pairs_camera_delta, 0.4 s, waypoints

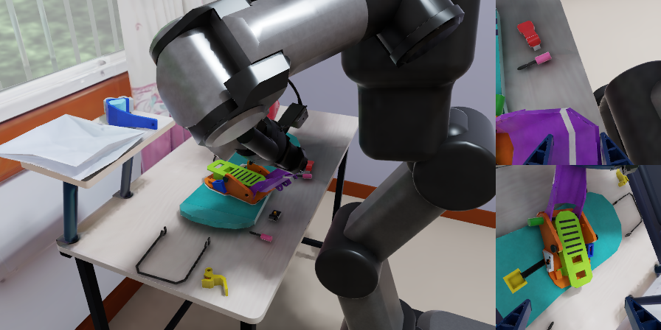R 48 -249 1097, -18 96 -23, -65 -29 -71, 70. L 108 8 940, 47 26 84, 79 30 -53, 34. Camera 601, 0 -87 -50

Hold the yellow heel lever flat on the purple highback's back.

R: position x=+0 y=+0 z=+0 rotation rx=+0.0 ry=+0.0 rz=+0.1 grip=-1 | L: position x=-27 y=-33 z=+6 rotation rx=+0.0 ry=-0.2 rz=+0.1 grip=+1
